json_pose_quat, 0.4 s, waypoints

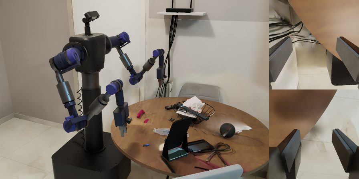R 428 -469 130, 9 1 -100, 7 -100 0, 42. L 418 459 135, 2 -2 -100, -4 -100 2, 56. Camera 937 -1678 887, -32 88 -34, 94 34 0
{"right": {"position": [0.428, -0.469, 0.130], "rotation": [0.003, -0.998, -0.034, -0.047], "gripper": 0.042}, "left": {"position": [0.418, 0.459, 0.135], "rotation": [0.009, 1.000, -0.021, 0.012], "gripper": 0.056}}

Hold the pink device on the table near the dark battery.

{"right": {"position": [0.468, -0.421, 0.096], "rotation": [0.058, -0.958, -0.153, -0.234], "gripper": 0.025}, "left": {"position": [0.429, 0.369, 0.125], "rotation": [0.051, 0.981, -0.180, 0.055], "gripper": 0.054}}
